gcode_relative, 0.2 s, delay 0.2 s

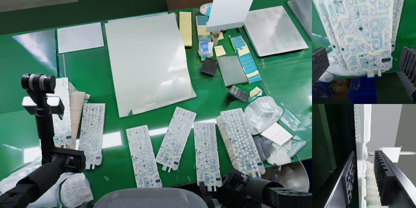R 233 -254 5, 98 18 -1, 1 0 100, 20. L 487 434 324, -4 2 -100, -2 -100 -2, 80. Camera -20 -5 1454, 44 -2 -90, -3 -100 1

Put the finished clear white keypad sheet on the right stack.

T1 G91 G1 X1.1 Y0.0 Z0.2 A0.0 B0.0 C0.0 S0.0
